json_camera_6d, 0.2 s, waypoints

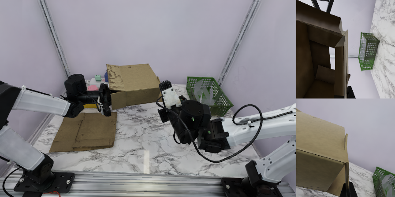R 66 -10 538, -26 -63 73, 92 -39 0, 2. L -113 -11 622, 99 -4 13, -5 78 63, 2. Camera 640, 5 -76 -64
{"right": {"position": [0.066, -0.010, 0.538], "rotation": [-0.284, -0.674, -0.682, 0.923, -0.386, -0.003], "gripper": 0.002}, "left": {"position": [-0.113, -0.011, 0.622], "rotation": [0.120, 0.630, -0.767, -0.051, 0.776, 0.629], "gripper": 0.002}}

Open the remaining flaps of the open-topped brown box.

{"right": {"position": [0.078, -0.025, 0.544], "rotation": [-0.661, -0.428, -0.616, 0.696, -0.658, -0.288], "gripper": 0.000}, "left": {"position": [-0.113, -0.013, 0.625], "rotation": [0.152, 0.632, -0.760, -0.056, 0.773, 0.631], "gripper": 0.000}}
